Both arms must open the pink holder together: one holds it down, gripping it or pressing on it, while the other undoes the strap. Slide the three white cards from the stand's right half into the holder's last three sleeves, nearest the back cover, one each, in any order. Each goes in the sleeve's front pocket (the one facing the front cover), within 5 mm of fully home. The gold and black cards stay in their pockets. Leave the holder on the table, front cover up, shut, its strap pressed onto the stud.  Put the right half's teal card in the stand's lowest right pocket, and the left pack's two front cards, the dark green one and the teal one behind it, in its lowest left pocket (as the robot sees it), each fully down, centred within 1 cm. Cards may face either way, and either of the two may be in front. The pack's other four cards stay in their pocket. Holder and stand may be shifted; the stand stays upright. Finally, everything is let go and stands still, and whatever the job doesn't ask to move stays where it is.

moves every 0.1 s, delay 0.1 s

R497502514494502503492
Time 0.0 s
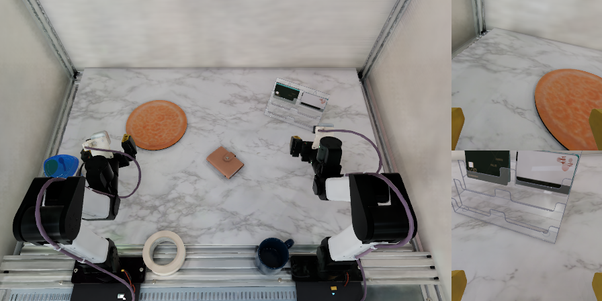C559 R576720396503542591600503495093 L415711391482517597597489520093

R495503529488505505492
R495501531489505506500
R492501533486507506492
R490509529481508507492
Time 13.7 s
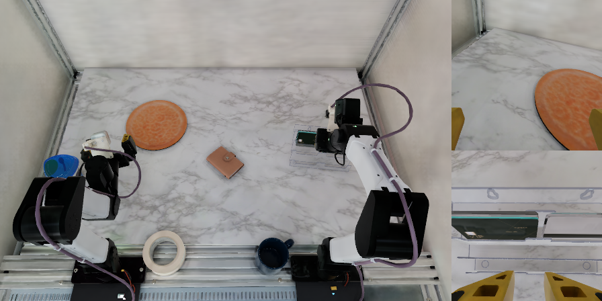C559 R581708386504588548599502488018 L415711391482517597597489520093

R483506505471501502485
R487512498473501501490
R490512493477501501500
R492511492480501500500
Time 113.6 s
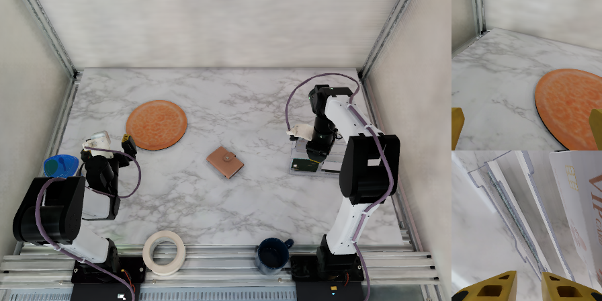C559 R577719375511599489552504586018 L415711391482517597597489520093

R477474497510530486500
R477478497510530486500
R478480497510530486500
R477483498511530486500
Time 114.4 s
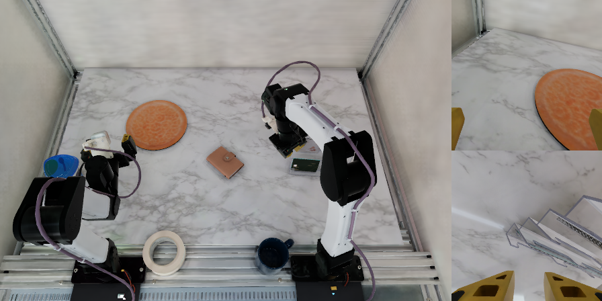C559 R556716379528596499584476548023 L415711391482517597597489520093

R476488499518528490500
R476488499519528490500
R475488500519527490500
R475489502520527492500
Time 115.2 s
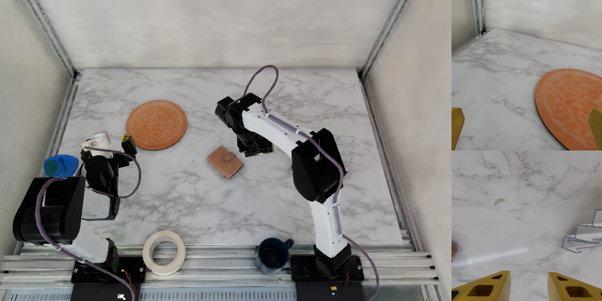C559 R533719381539591513592461495028 L415711391482517597597489520093

R475491500524524497500
R475491500524523498500
R475491500525523499500
R475491501526522500500
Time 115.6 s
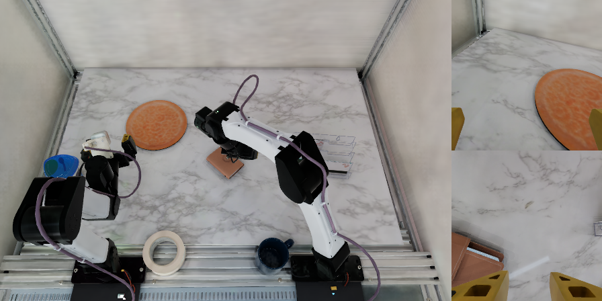C559 R522721381542588522588465469030 L415711391482517597597489520093

R475491502526522501500
R486489502520516500500
R488488504519515501505
R490487504518513501505
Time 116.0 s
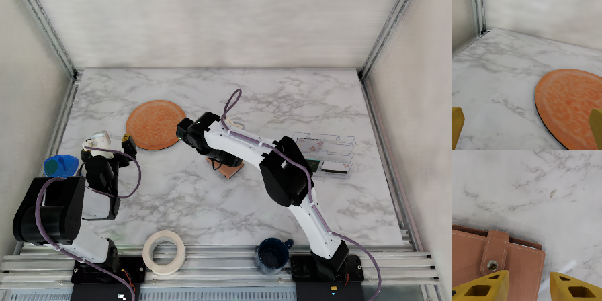C559 R513723381544584531582476448031 L415711391482517597597489520093

R487488504518512501500
R491488502514508500500
R492488502513507500500
R494487504513507500500
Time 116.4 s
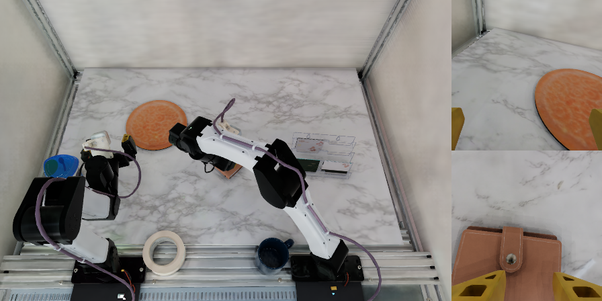C559 R508724381544582535577486437034 L415711391482517597597489520093

R493487505513506500500
R493488504512505499500
R492487504512505499500
R492487505512505499500
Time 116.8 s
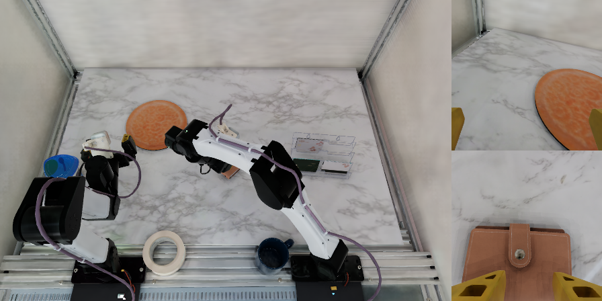C559 R506725381545581538573492432034 L415711391482517597597489520093

R494487504511504499500
R499486502509503498500
R502485502507501497500
R502485503506500497500
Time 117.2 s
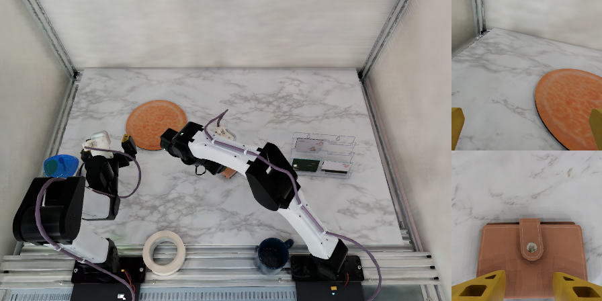C559 R503725381544580541570498429034 L415711391482517597597489520093

R503485503506500496500
R503485503505500496500
R502485503505500496500
R503487501504499496500
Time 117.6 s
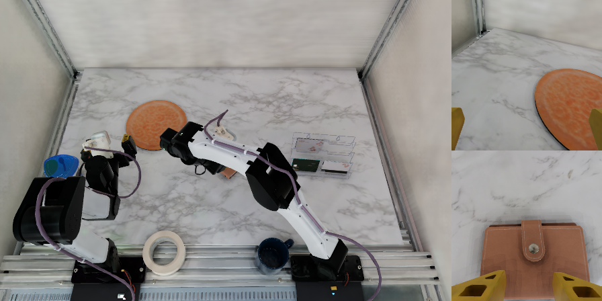C559 R503724382544579542569500428034 L415711391482517597597489520093

R505492499502499496500
R506496498500500496500
R505497498
R503498498
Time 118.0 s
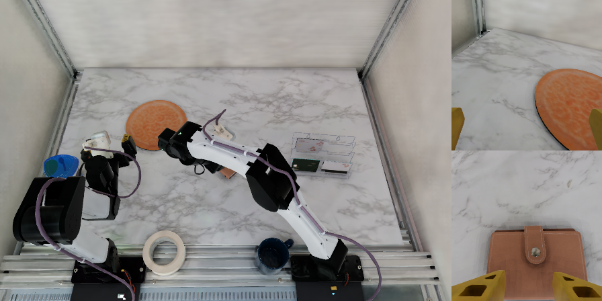C559 R503722382546576545570500428034 L415711391482517597597489520093

hold
hold
hold
hold
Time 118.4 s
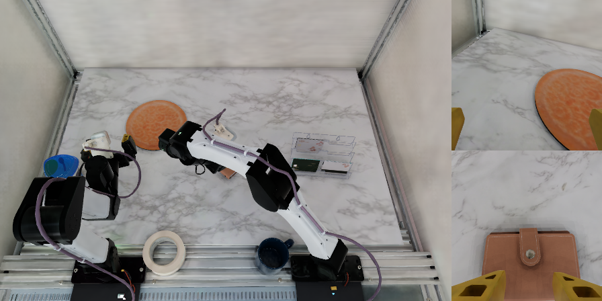C559 R504721382548576545570499428034 L415711391482517597597489520093

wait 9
R503507502
R505512504
R507515505500499501500
R506512505
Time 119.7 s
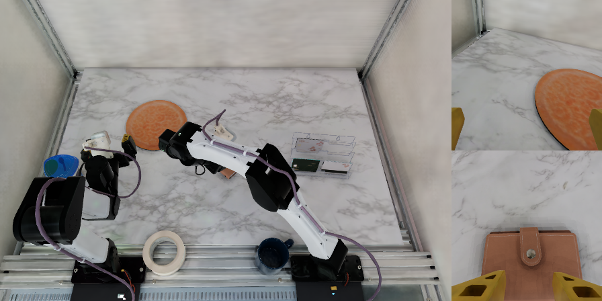C559 R504723382548576544570498428034 L415711391482517597597489520093

R505508507
R504503509501498503500
R506504509
R508503509
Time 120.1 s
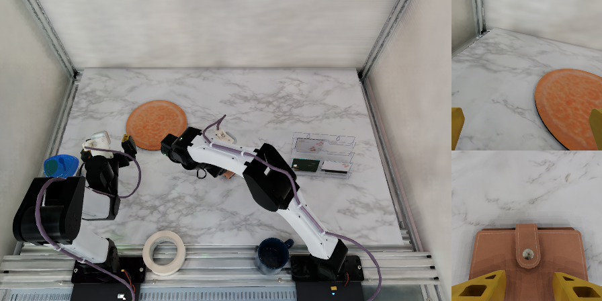C559 R505728382548576544570497429034 L415711391482517597597489520093

R507500510
R506499509501499503500
R505495508502499503500
R504493507501499503500
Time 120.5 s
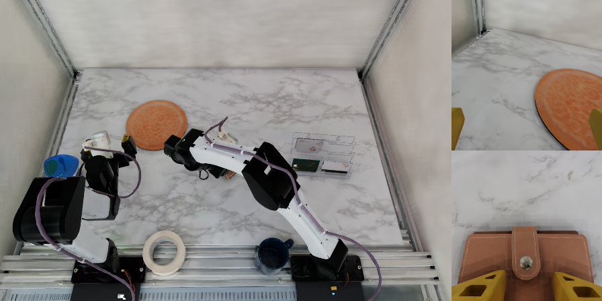C559 R506731383548576544570497429034 L415711391482517597597489520093

R503491506501499502500
R504491506
R504491506
R503490506501499502500
R503491506
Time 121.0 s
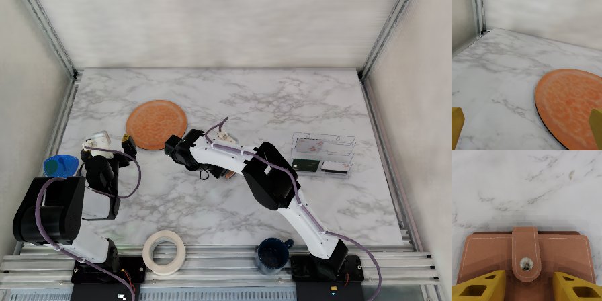C559 R506731383548576544571497429034 L415711391482517597597489520093

R502491505
R500492502
R499495500
R499499499
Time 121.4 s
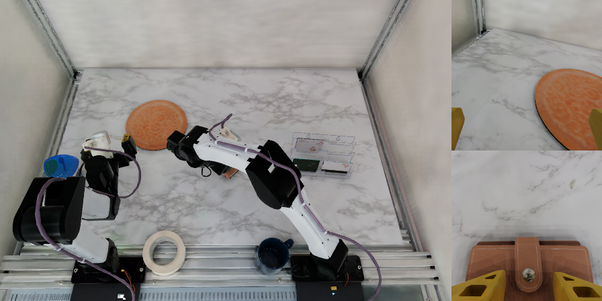C559 R507729385547576545571499429034 L415711391482517597597489520093

hold
R499502499
R499501499
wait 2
R500504499
R501507500
R501508500499500499500
R501511500499500498500
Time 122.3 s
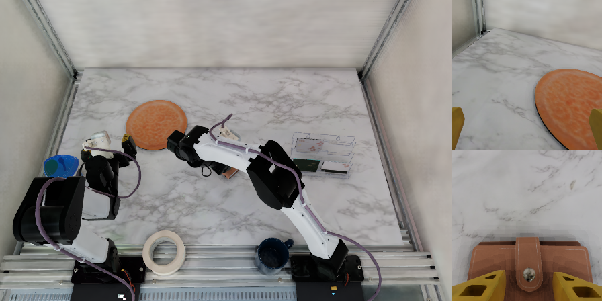C559 R507729385546576545571499429034 L415711391482517597597489520093

R500512500498500498500
R500513500498500497500
R500513500498500497500
R500513499498500497500
R500513500498500497500
R500513500498500497500
R501513500498500497500
R500513500498500497500
R500511500
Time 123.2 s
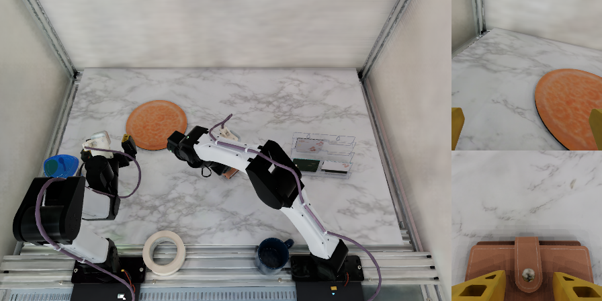C559 R508730384547576545571498429034 L415711391482517597597489520093

R500506500
R500504500
R500504500
R500504500
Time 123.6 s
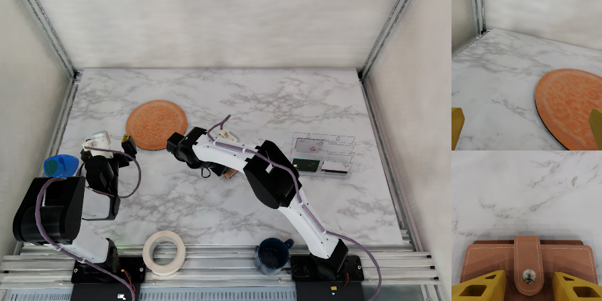C559 R508732384548576544571496429034 L415711391482517597597489520093

R500504500
R500504499
R500504499
R500504500500500500477
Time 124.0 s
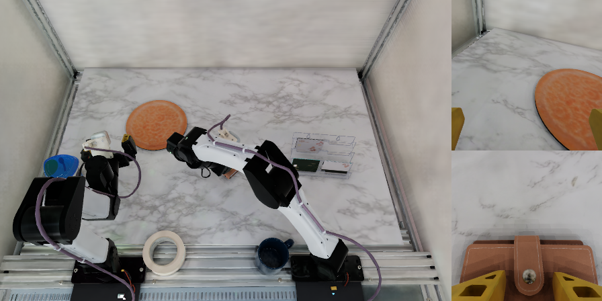C559 R508732385548576544571496429034 L415711391482517597597489520093

R501504500500500500477
R502503498499500499488
R502503497499500500492
R502503497499500500492
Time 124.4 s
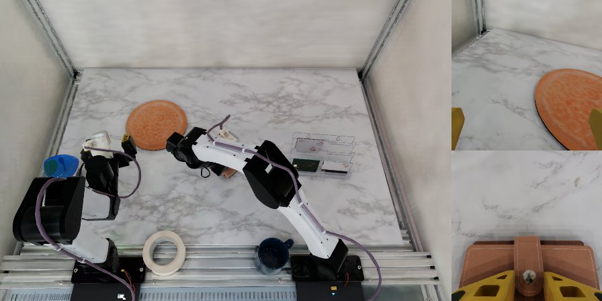C559 R507732385548575545571497430020 L415711391482517597597489520093

R502503498499500500492
R502503497
R502503497
R502503497
R502503498
R502503497
R502503497
R502503497
R502503497
R502495497
R502488497
R502481498
R502474497
R500473496496496501490
R498473496494491502490
R496478494491485504490
R493480493489481506490
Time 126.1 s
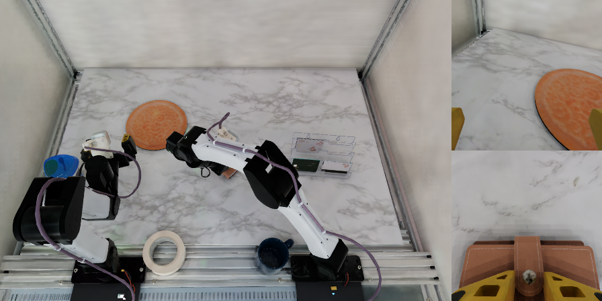C559 R507731384547577544574493433020 L415711391482517597597489520093

R489483490487477508490
R485485490486475510490
R482488488486472511490
R479490487486471512490
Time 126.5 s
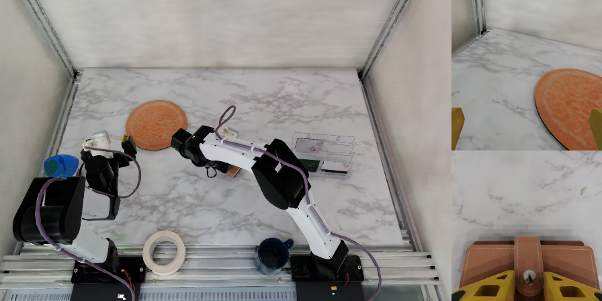C559 R508730384540581544584488447020 L415711391482517597597489520093

R476492485487469513490
R473494483487468513490
R471495482488467514490
R469495481489466514490
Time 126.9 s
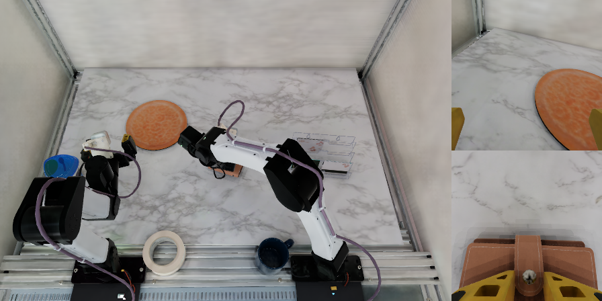C559 R507730382527585545594487469020 L415711391482517597597489520093

R468495480490465515490
R467495479490464515490
R467494478492463515490
R467493478493463514490
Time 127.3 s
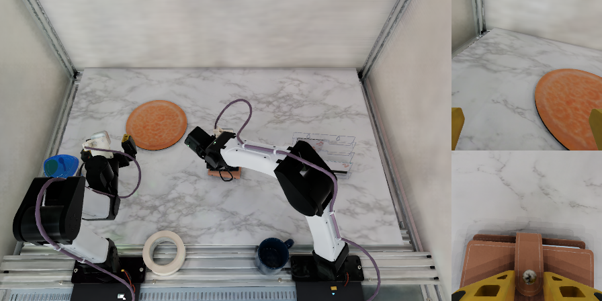C559 R505730380512588545599490494020 L415711391482517597597489520093

R467491477495463514490
R468489477497463514490
R470488477498465514490 L515500499499504500489
R470488479498467514490 L530499497497507500489
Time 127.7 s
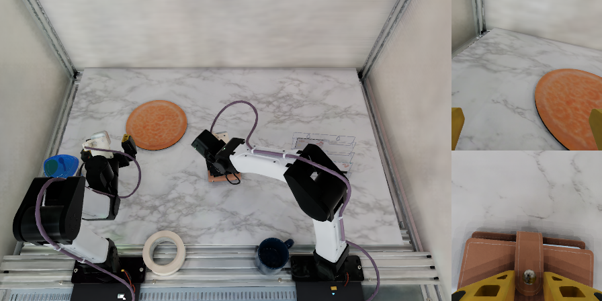C559 R503731376498589545597492521020 L415711391483517597597489520091

R470487480497471515490 L540499496496509500494
R470486480498472515490 L542500493495510500488
R470486479499472516490 L539505490493508500488
R470485479500473516490 L535508489492507500493
